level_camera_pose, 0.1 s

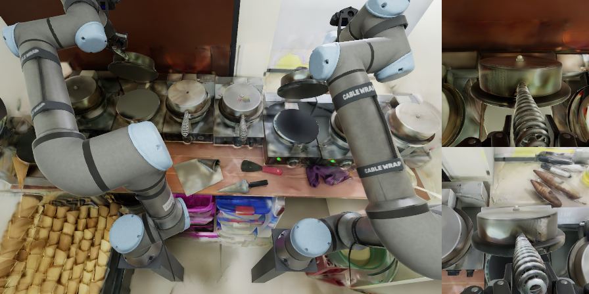R 366 508 681, 0 90 45, 100 0 -1, 36. L -388 539 820, 1 89 45, 100 0 -2, 37. Camera 1018, 1 82 57, 100 -2 0
R592627420500590545600500499036 L403635455501589545600500498037

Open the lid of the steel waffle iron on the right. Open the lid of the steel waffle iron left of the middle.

R592624426500589545600501499025 L403633461501589545600500498026
